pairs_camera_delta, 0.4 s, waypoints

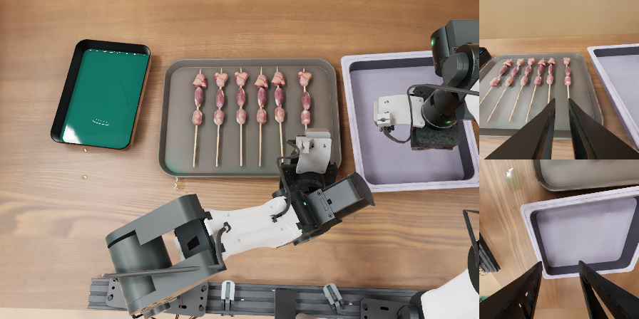R 329 -48 753, 4 30 95, 8 -95 30, 52. L 128 -23 813, 1 -68 73, 100 0 -1, 19. Camera 880, -4 -30 -95

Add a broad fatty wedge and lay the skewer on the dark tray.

R: rotation rx=-0.1 ry=+0.0 rz=+0.0 grip=+1 | L: position x=-40 y=-9 z=-71 rotation rx=+0.7 ry=+1.9 rz=-0.6 grip=+1
